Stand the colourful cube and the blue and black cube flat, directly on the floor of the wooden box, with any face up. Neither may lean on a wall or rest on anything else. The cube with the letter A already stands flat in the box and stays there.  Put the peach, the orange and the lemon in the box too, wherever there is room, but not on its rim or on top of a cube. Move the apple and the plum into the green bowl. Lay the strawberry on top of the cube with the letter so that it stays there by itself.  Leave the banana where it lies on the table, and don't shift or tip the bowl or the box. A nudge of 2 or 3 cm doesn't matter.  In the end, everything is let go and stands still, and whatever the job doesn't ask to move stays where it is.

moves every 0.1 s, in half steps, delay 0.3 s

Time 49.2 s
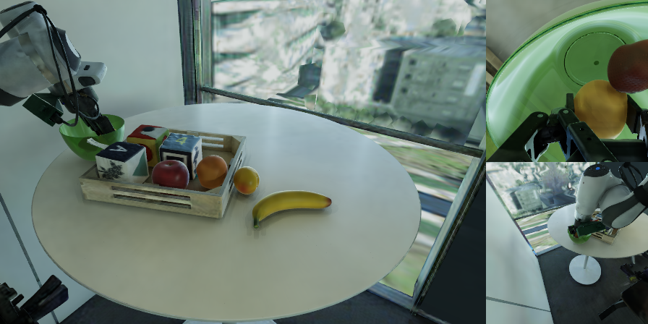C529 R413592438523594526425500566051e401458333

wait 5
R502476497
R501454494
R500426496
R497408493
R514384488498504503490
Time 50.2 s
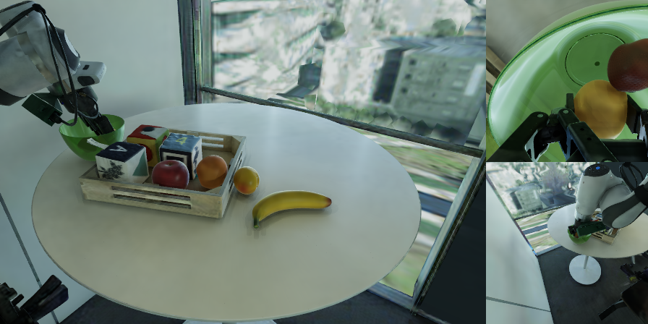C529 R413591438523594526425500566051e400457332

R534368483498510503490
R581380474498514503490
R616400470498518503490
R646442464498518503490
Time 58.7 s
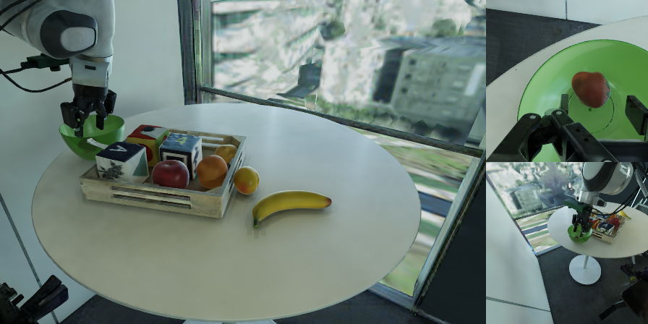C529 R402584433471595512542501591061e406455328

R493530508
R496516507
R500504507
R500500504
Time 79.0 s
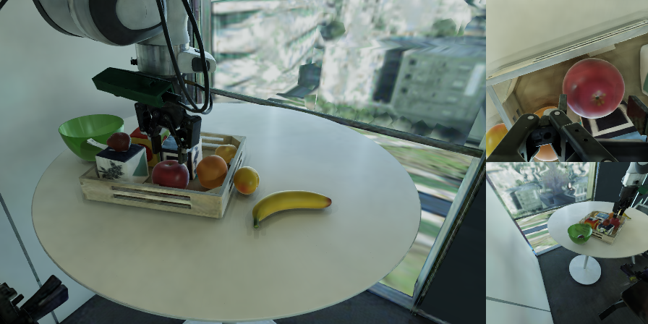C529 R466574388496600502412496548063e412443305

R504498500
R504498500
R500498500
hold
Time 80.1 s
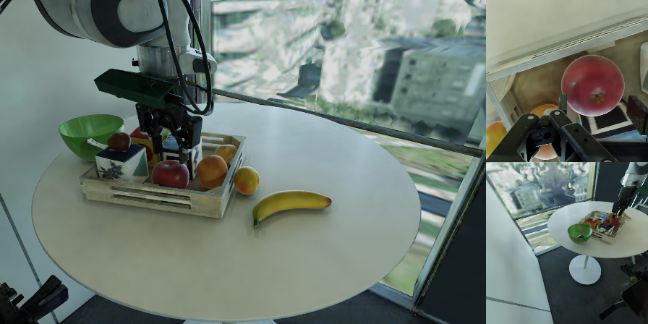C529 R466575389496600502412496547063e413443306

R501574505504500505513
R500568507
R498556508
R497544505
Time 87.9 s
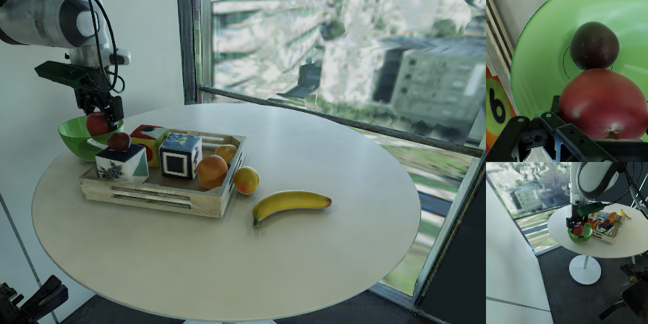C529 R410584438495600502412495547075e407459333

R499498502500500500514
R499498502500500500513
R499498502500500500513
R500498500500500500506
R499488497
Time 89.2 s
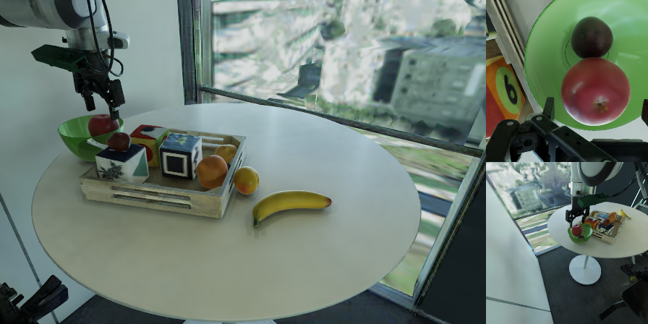C529 R412572438497600504414495550087e406454328

R645484419493556503500
R645518415492556505500
R642530415492556505500
R640530423495554504500
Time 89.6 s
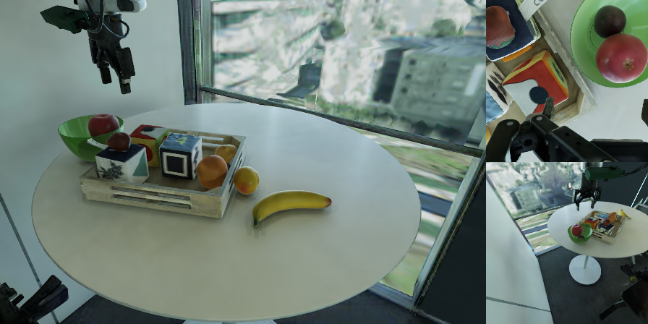C529 R429555431499600505428496569087e406448318

R638528429496554502500
R640526435499554502500
R640526438499554502500
R644530440499550502500
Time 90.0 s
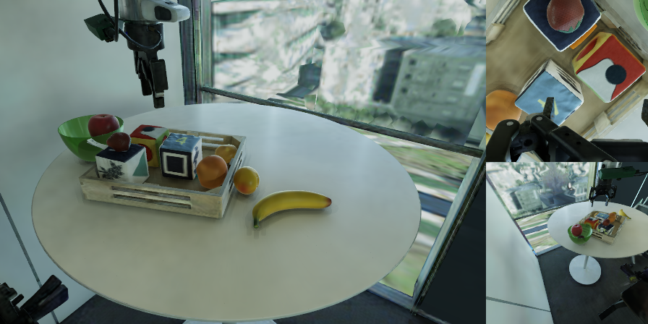C529 R454558417499600501450499587087e410446314

R646534443501548503500
R649542450501544503500
R652548456501540503500
R632564470499536502500
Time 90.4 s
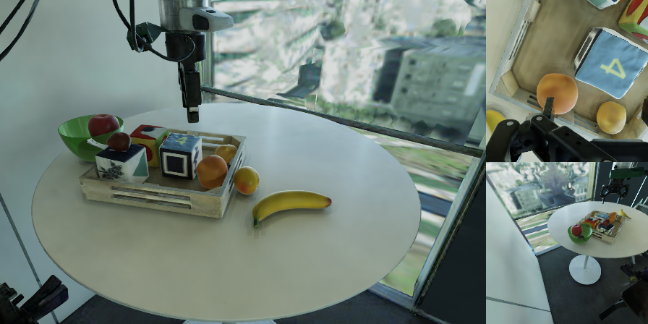C529 R477560404500600500474500597087e415447313

R614578482499534502500
R571582503499526502500
R538578518501518503500
R516556528502510501500
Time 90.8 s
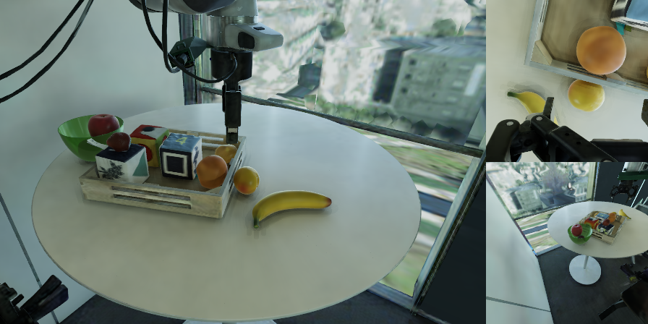C529 R499565393500600500494500600087e422450314

R509534528502506501500
R505516526
R503508525
R504508524
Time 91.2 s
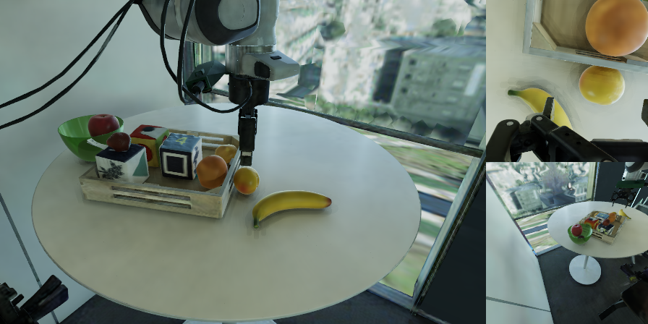C529 R505575391500600499502501600087e427455317

R503508523
R502510520
R502510513
R500508507
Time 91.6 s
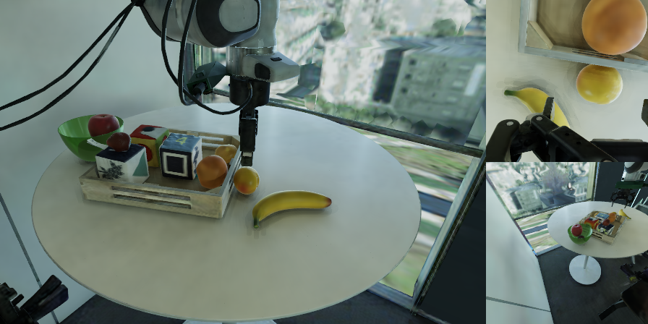C529 R505575392501600500503500600087e428455318

hold
hold
R498496496
R496496495
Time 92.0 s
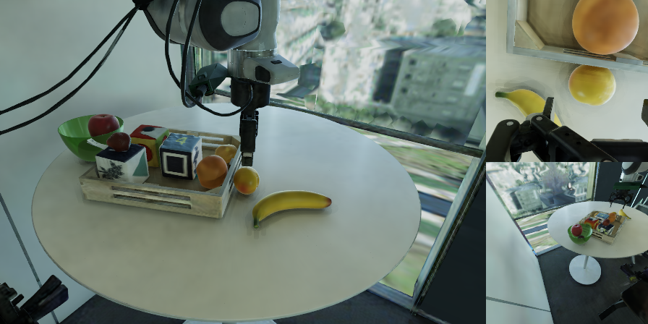C529 R506577394500600500504500600087e428457320

R496496495
R496496495
R496496495
R496496495
R498496496
R498496496
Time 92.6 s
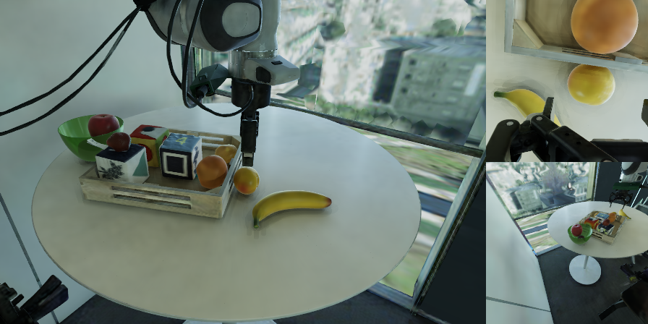C529 R506577394500600500504500600087e429457320

R498496496
R500520500
R500544504
R500566504
R501586505
R506584509
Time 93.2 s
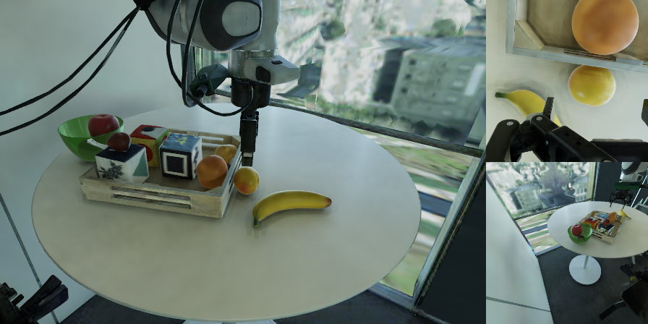C529 R506577394500600500504500600087e429458320

R508578510
R508564510505500496500
R508556510505500496500
R509540508505500496500
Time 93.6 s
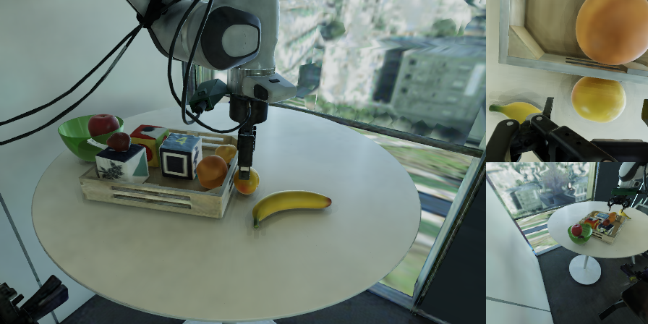C529 R504586393498600498504502600087e431461322

R509528508505500496500
R509518508505500496500
R508514510505498496500
R508514510505498496500
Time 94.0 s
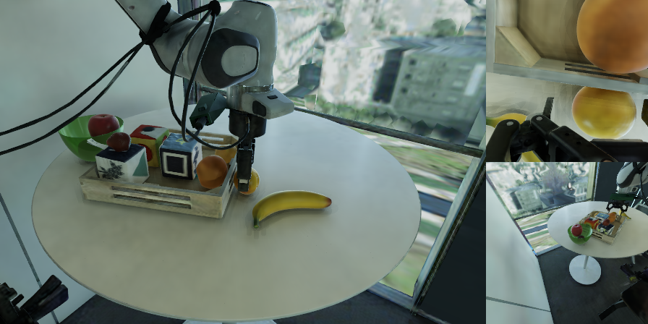C529 R504592393498600498504502600087e432463324

R508514510505498496500
R508514507
R505512503
R503508499
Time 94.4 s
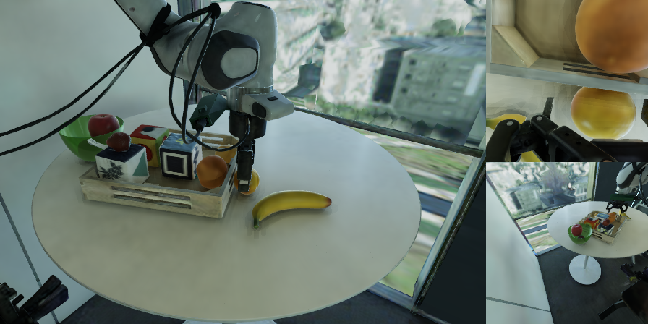C529 R504592394498600498504502600087e432464325

hold
hold
R498496499
R498496499
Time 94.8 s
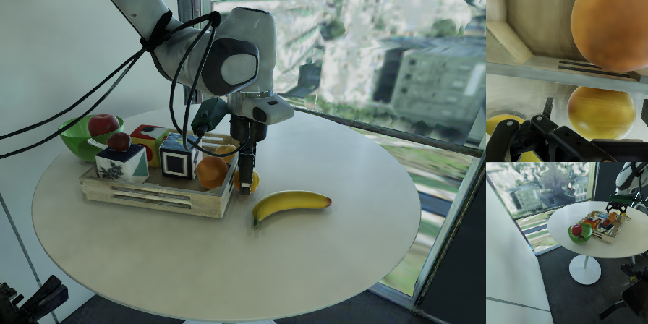C529 R505594395499600500505500600087e433465325

R498496499
R498496499
R498496499
R498496499
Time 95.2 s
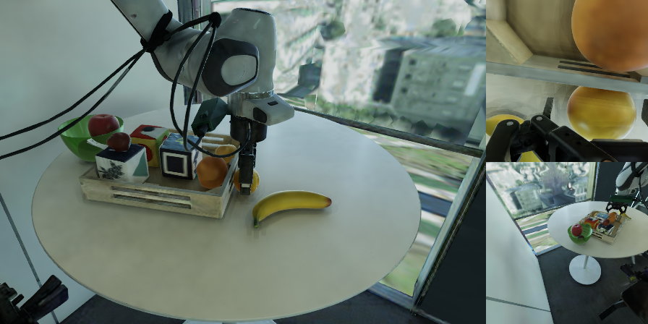C529 R505594395500600500504500600087e433465325

R498496499
R498496499
R498496499500500500460
R498496499500500500460
R498496499500500500460
R498498499500500500460
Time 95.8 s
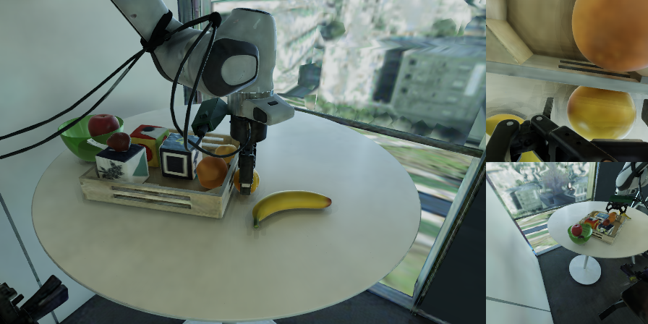C529 R505594395500600500504500600086e433465325

R498500496500500500460
R498502496500500500460
R499502497500500500460
R498502499500500500460
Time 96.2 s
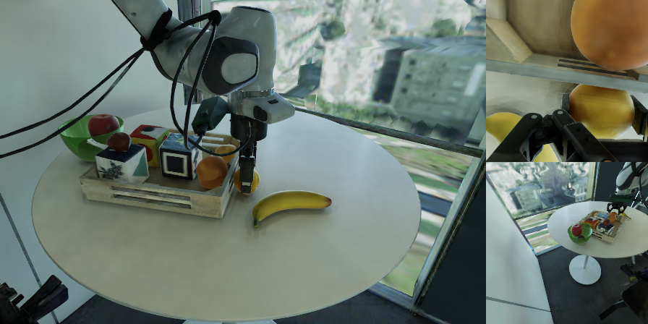C529 R505594395500600500504500600059e433464325

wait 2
R498478499
R498454496
R499426497
R498406496
R486390492500488504490
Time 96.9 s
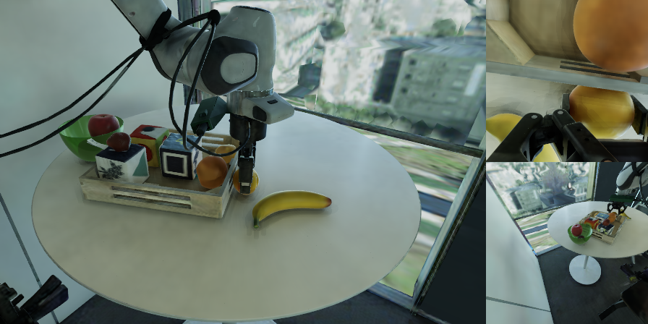C529 R505593394500600500504500600059e432463324

R478384487501474505490
R439398482506450509490
R403416479509430512490
R361448475512420514490
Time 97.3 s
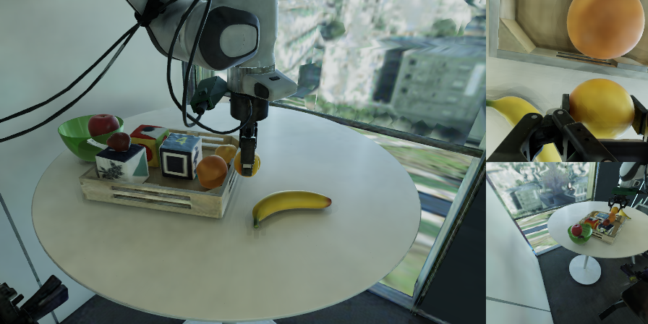C529 R505581396500600503500497600059e430458320

R334472470512418514490
R324500466513416513490
R327518466516414512490
R359544471518418509490
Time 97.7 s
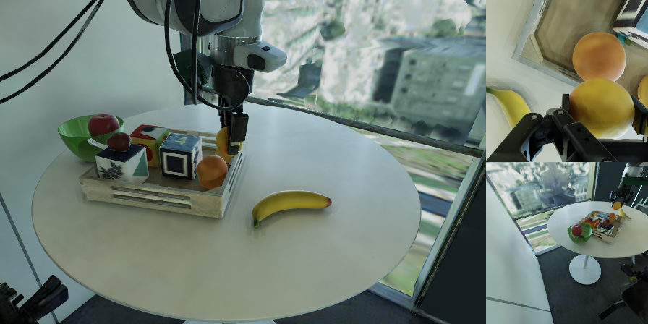C529 R492570395494600508467491594059e424450312

R391562476518422509490
R438574483514440504490
R474578493511458502490
R499574502506476501490
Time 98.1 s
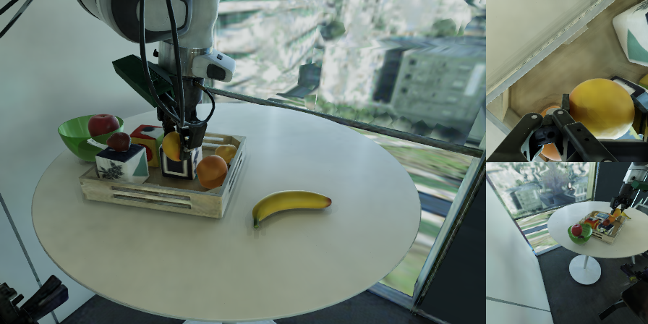C529 R466574392482598510431480570059e417445306

R510570511504488500490
R512558514
R511546513
R510528515
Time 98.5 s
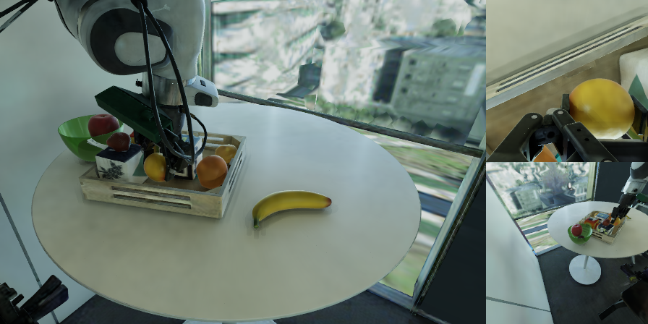C529 R459584388478597510418476552059e418446308

R510514515
R511506516
R511502516
R511502516
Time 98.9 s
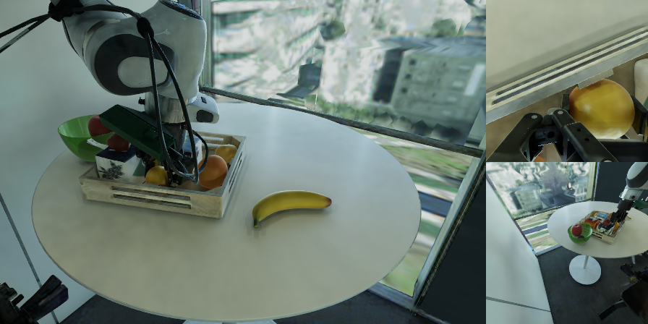C529 R459591388478597509417476550059e421448311

R511502516
R510502515
R509504512
R505504510
R503504507
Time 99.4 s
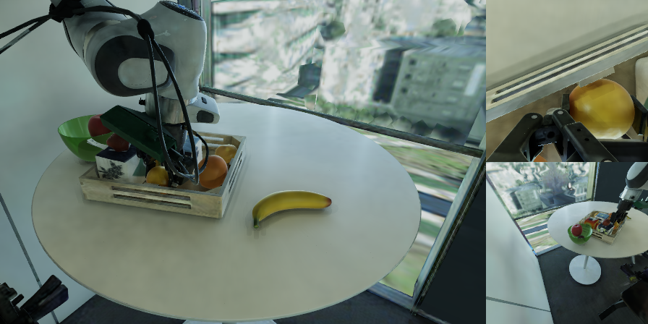C529 R459591388478597510417476550059e421449311

hold
hold
hold
hold
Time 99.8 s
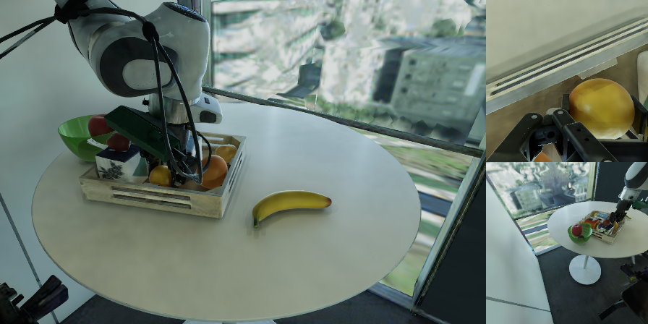C529 R460591390478597511417476550059e422449312

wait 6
R499498497500500500530
R499498497500500500530
R499496497500500500530
R499496497500500500522
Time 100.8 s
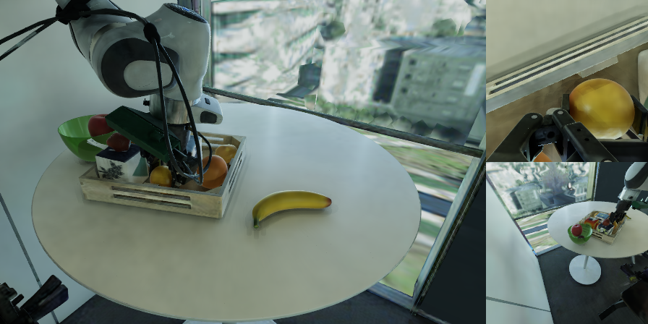C529 R460592390478597511417475550059e422450312

R501484494500500500513
R502474492
R507452488
R509434485
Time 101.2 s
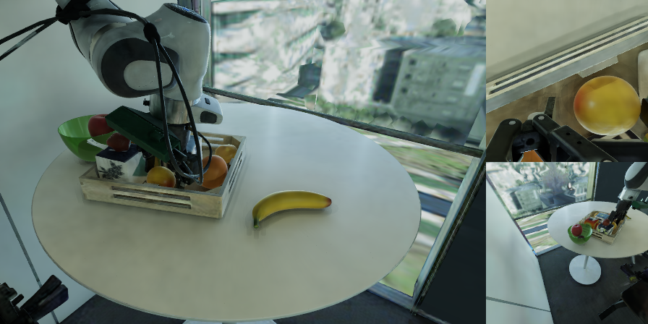C529 R460592390478597511417475550086e422449312

R510414480
R510400480496500500500
R509376482491500492500
R509356485485500482500
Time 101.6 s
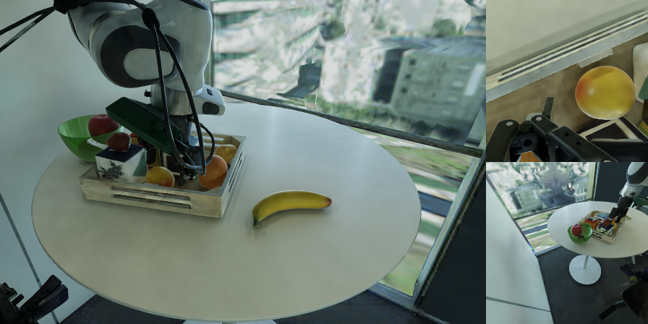C529 R462586390479597512417475550088e420447309

R504344500481502474500
R499338513478504470500
R494354525481506474500
R497374528483506478500
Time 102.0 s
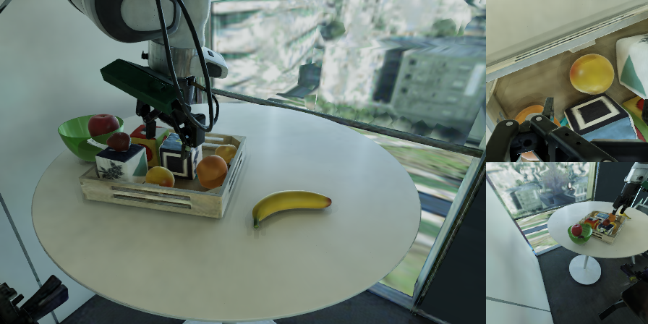C529 R464569390483598511415480549088e413442302

R502408524486506485500
R506436520487506487500
R510468511489506491500
R510488503490506494500
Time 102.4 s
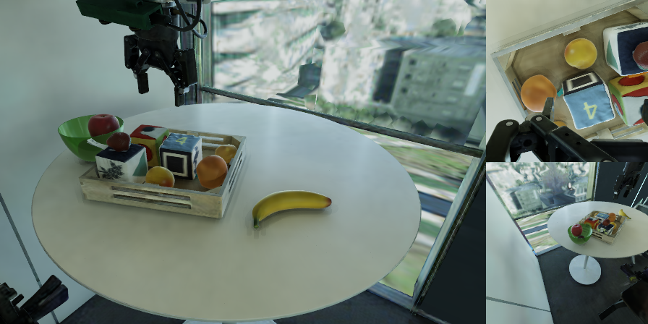C529 R463546395495600505413493550088e405439296

R508498498490506497500
R508502495492506498500
R507504497492504498500
R508504498492504498500
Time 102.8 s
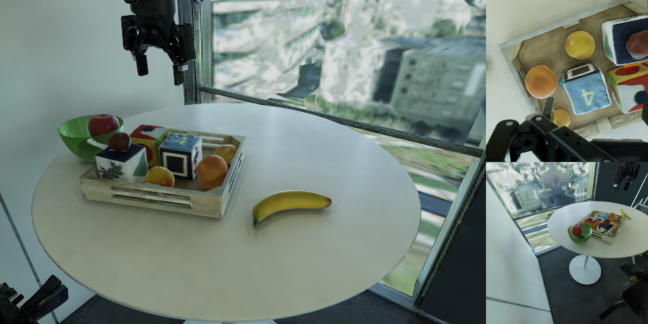C529 R463539397499600504413497550088e404438296

R507504500494504499500
R505502503
R502502504
hold
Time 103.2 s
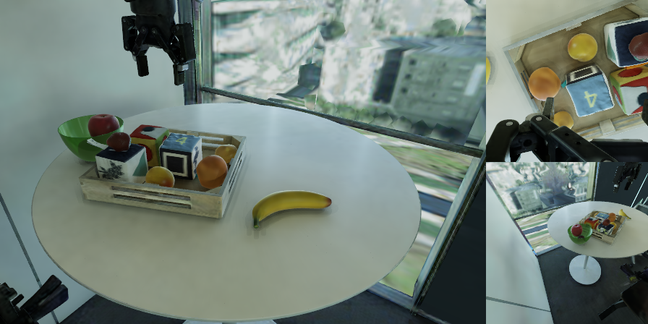C529 R463539396500600502414499551088e404439296

hold
hold
hold
hold
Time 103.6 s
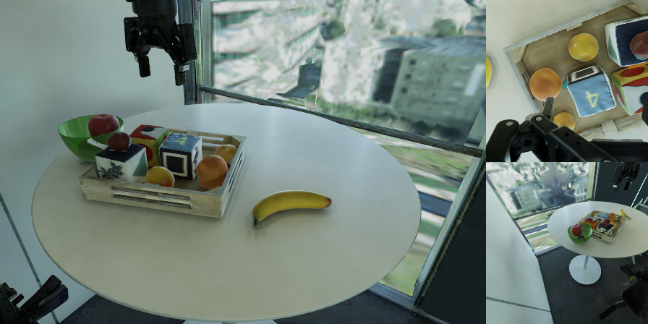C529 R464540397500600500415500552088e405439297

hold
hold
hold
hold
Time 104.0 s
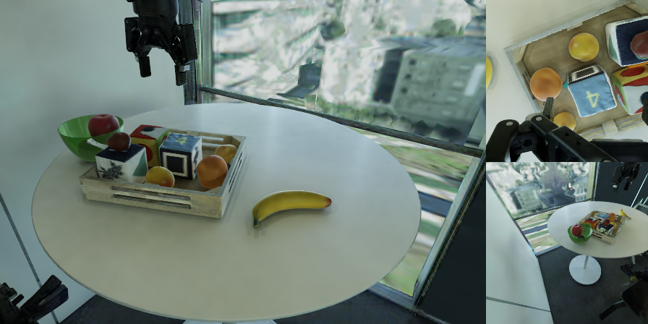C529 R464540397500600500415500552088e405439297

hold
hold
hold
hold
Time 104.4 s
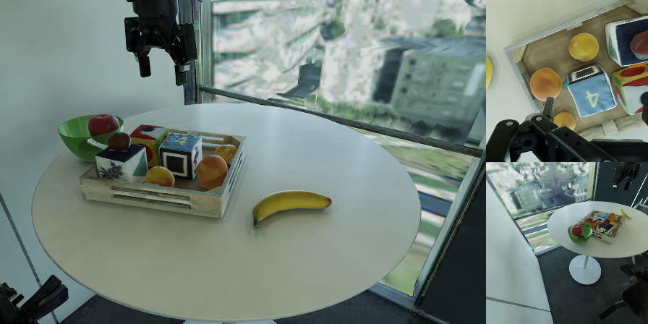C529 R464540397500600500415500552088e405439297

hold
hold
hold
hold
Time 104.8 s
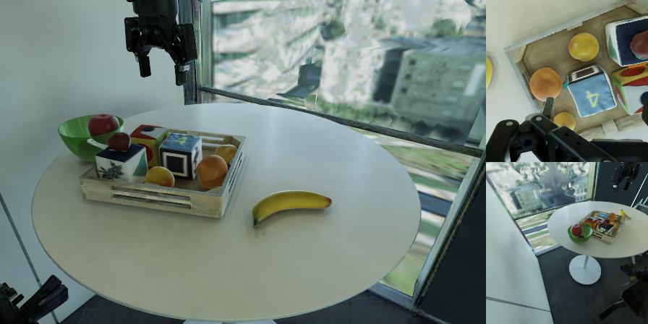C529 R464540397500600500415500552088e405439297

done
